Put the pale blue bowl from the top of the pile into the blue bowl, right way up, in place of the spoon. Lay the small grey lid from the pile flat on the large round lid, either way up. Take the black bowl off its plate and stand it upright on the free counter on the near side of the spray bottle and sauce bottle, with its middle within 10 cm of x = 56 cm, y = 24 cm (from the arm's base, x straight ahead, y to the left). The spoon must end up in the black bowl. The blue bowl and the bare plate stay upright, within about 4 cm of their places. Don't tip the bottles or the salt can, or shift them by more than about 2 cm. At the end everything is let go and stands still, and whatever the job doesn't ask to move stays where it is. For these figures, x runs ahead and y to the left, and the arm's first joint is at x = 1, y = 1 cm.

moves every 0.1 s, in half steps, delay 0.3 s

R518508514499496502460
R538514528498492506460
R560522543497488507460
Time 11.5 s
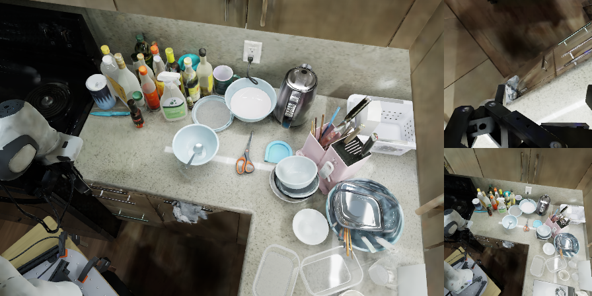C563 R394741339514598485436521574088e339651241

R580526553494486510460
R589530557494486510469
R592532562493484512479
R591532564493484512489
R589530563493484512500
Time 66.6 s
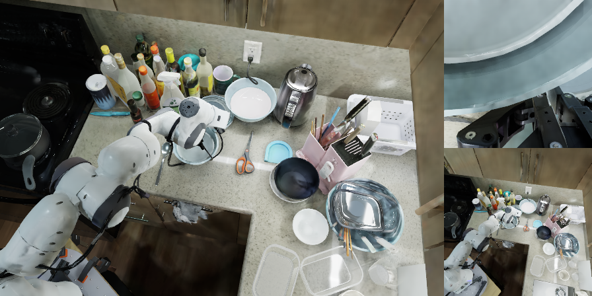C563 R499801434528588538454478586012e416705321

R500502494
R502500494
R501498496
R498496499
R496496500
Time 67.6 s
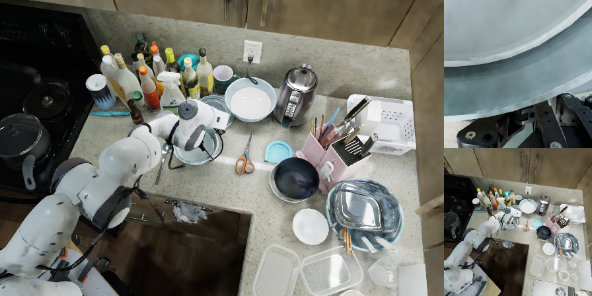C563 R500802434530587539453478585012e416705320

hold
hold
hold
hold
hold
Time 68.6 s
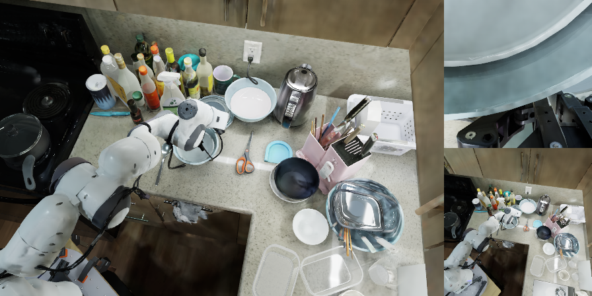C563 R499801434530587539453478585012e416705320

R500500500500500500506
R500502500
hold
hold
hold
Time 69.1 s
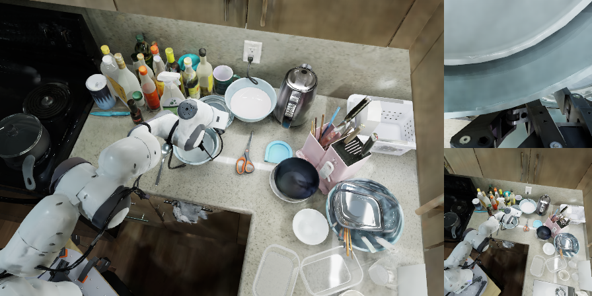C563 R499801434530587539452478585026e416704320

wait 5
R499488497
R498476495
R493446484
R491418473
R494390450499502502500
R496374429
R507396412498510506500
R515424403497514507500
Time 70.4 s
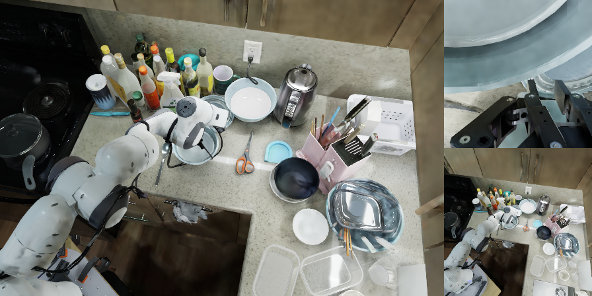C563 R500795433531586540452478585026e416700319

R520452405498518510500
R528478408500524511500
R536490413502528512500
R542496415502530512500
R546496417503530510500
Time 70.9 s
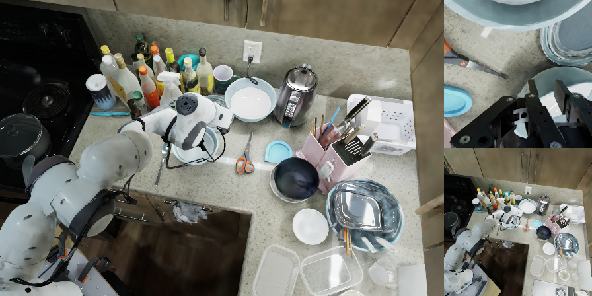C563 R505778419533587537458479588026e414684310

R549492420503530510500
R550490421503530510500
R550488423503530510500
R550488423503530510500
R549490425503530510500
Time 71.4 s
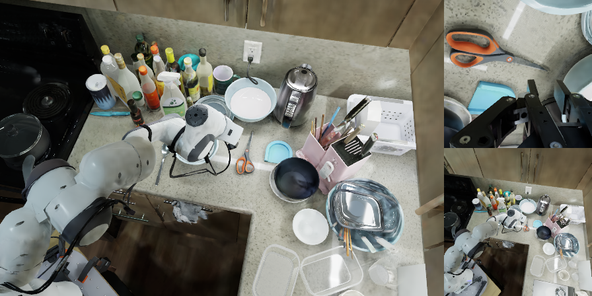C563 R515778403534589530475478594026e415680306

R550490427503530508500
R550490427505530509500
R551490430505530509500
R551490430505530509500
R553490431503530508500
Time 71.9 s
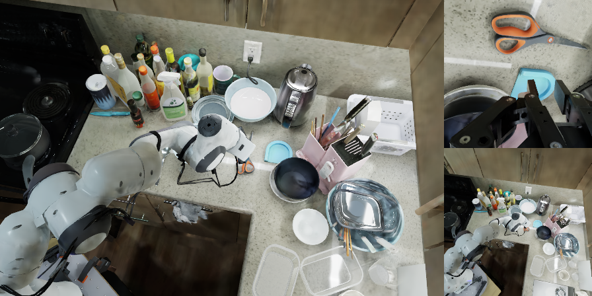C563 R527777385536590523494477597026e417679302

R556488434503530508500
R557488437505530509500
R560488440505530509500
R562490441505530509500
R566492442506530507500
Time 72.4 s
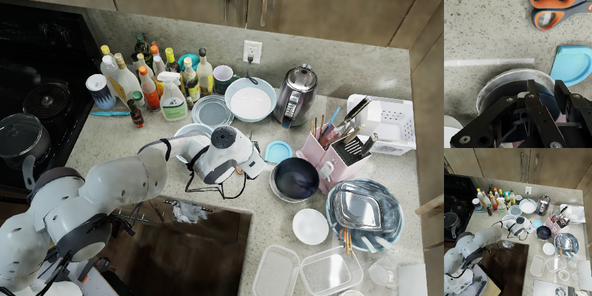C563 R535777370536592517511478597026e419678299

R570496444506530507500
R569502450506528507500
R557506471505520504500
R552514484506516502500
R547520495506514502500
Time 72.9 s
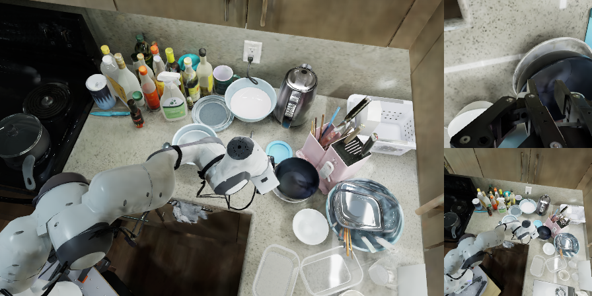C563 R545774354534593510530479593026e422679295

R544522498506514502500
R544522498506512502500
R536516506504508501500
R531518510504506500500
R528518517504504500500
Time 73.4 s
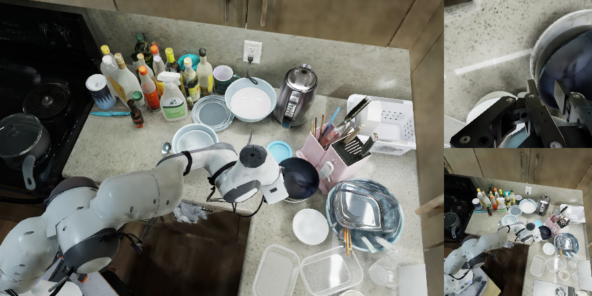C563 R551776346533594507540479589026e425682294

R525522518506504500500
R523520518506504500500
R523520518506502500500
R522520520
R520516521
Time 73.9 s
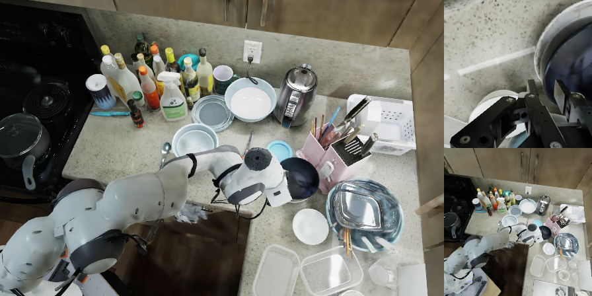C563 R554779345533594506542480588026e427686295

R519514523
R517510522
R515508521
R516506519
R514506518
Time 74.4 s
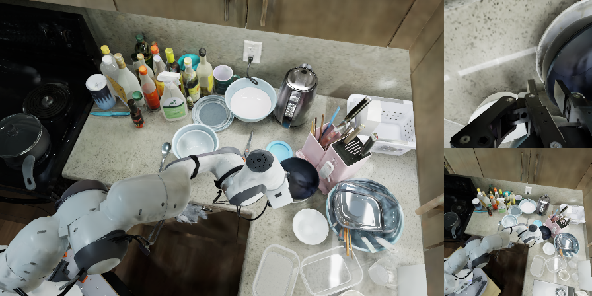C563 R555781344532594506543480588026e429688295

R513504516
R510504513
R505502509
R503500503
hold
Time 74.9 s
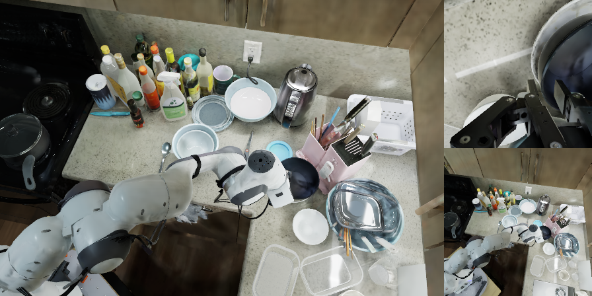C563 R556782346533594508543478587026e429690295

R498496499
R496498499
R496498499
R496500500
R496500500
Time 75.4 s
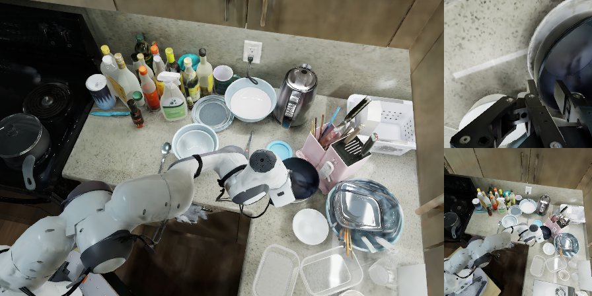C563 R558782347533594508543477587026e430691296

R496500500
R496498499
R496498499
R496498499
R500508500500502500509
R503516499498502499509
R510534502498502499508
R516548504
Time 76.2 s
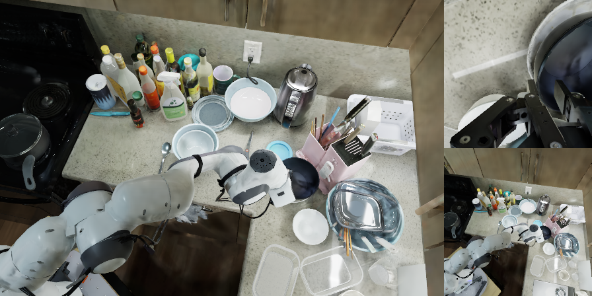C563 R557782347533594508543477588028e430692296

R517542505
R523542507
R527536508
R529532509500502494500
R527526508500502494500
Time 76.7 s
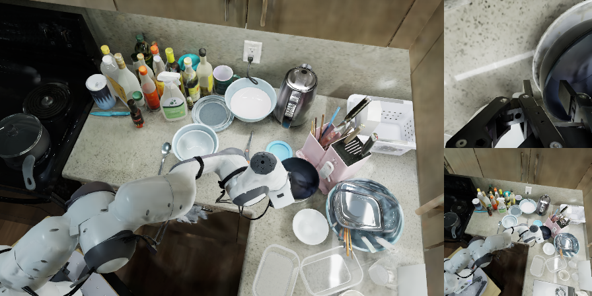C563 R557788347531595507543479588036e431695296

R527522508500502494500
R527520508500502494500
R527520508500502494500
R523518507500502494500
R523516507500502494500
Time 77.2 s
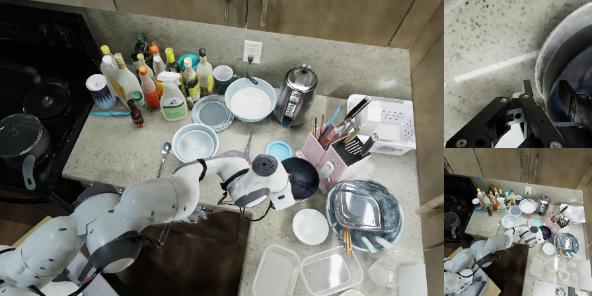C563 R559792347531595507543479588036e433699297

R521516506500502494500
R521514506500502494500
R519512505500502494500
R519510505500502494500
R517506507500502494500
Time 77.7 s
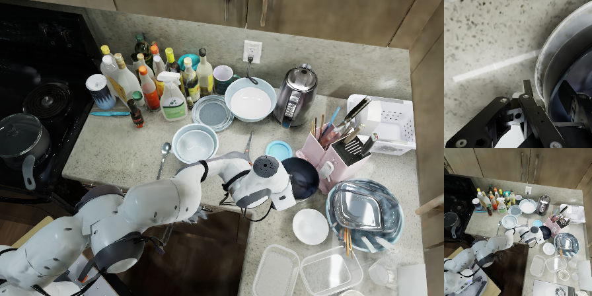C563 R560795347531595507543479588036e434702297

R517504507500502494500
R517504507500502494500
R515504506500502494500
R514504503500502494500
R510504502
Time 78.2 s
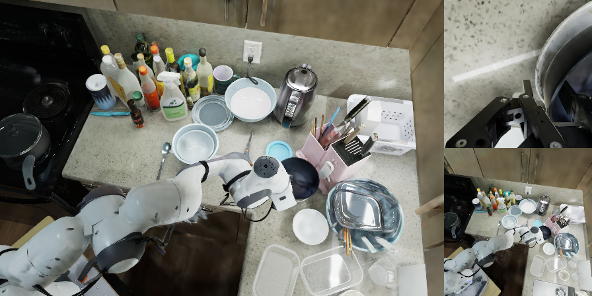C563 R560796348532595507543479588036e434703297

R506502500
R505500498
R503498497
R501496496
hold
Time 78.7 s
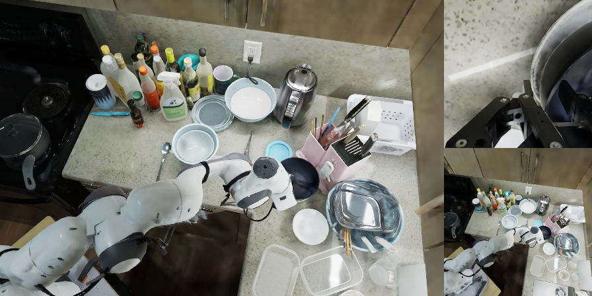C563 R562797349534594508542477588036e435705297

hold
hold
hold
hold
hold
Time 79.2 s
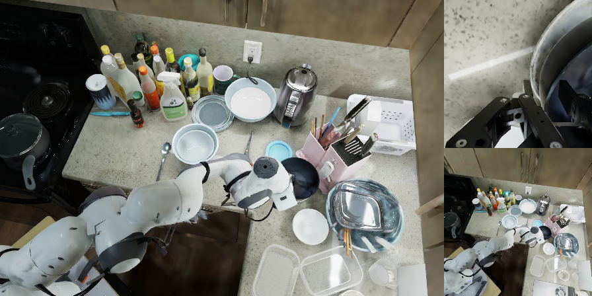C563 R563796348535594507543477587036e435705297

hold
hold
R496500499499500502464
R496500499501500503464
R496500499501500503467
R496500499501500503476
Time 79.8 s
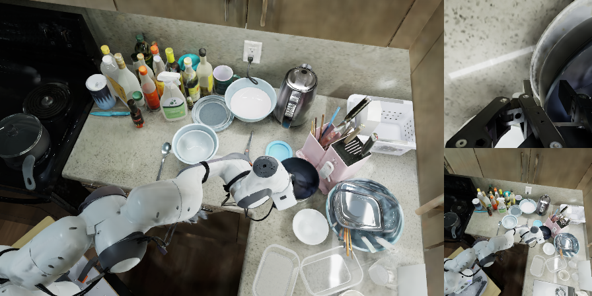C563 R563796348535593507543478588033e435705297

R496500499501500503486
R497500501502500501493
R498488499502500501493
R497476501502500501493
R489438500502496501493
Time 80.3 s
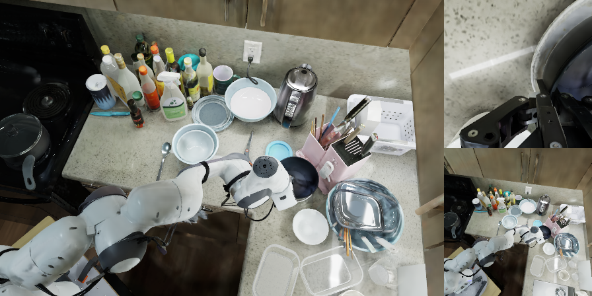C563 R562796348535594507543478588007e434705297

R482400502502492501493
R465362506502484501493
R448336512500474500493
R449370510502478501493
R430402515501474503493
R414436518501468503493
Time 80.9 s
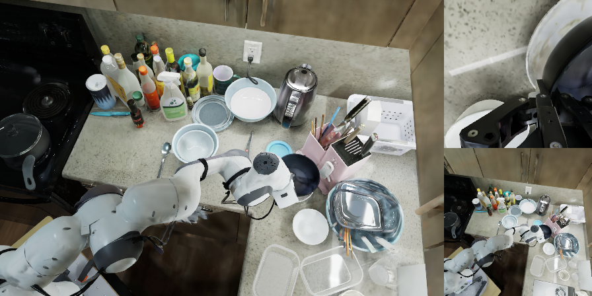C563 R561784349535594508539478589007e432698296

R403454522499464502493
R395462525501462498493
R395464527504460495493
R393466527504460495493
R421468516504470495493
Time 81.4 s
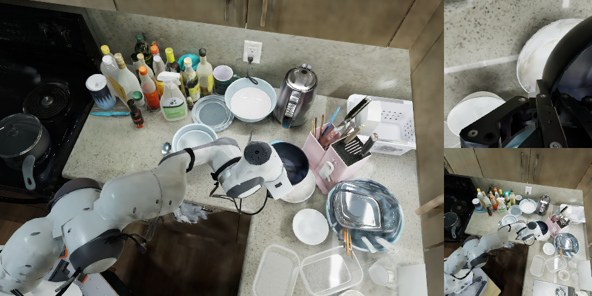C563 R550774352530595512527480594007e426684294

R421468514504470495493
R422466517505470493493
R414466522505466493493
R434466519507472494493
R430464520507472494493
